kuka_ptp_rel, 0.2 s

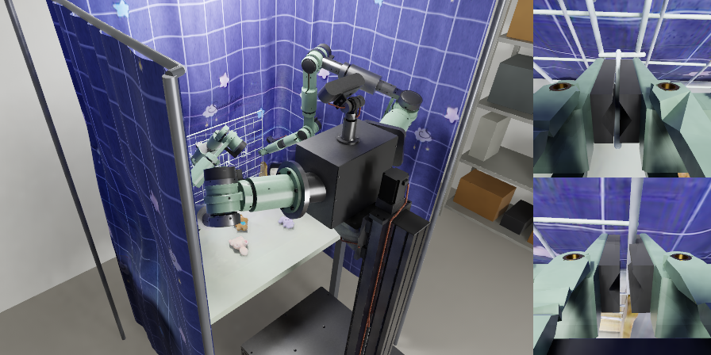R joints 18 94 93 102 10 -49 9, 614 -218 269, 80 2 -60, 5 -100 2, 5. L joints 31 90 -44 -100 -11 110 -66, 599 154 365, 69 -4 -72, -2 -100 3, 2. Camera -684 852 1265, 63 -53 -56, -65 -76 0

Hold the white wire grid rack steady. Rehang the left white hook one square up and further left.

R: GRIP(0.0)
L: PTP_REL {A1 0.18, A2 -0.02, A3 0.07, A4 0.04, A5 0.12, A6 -0.18, A7 0.00}
L: GRIP(0.0)
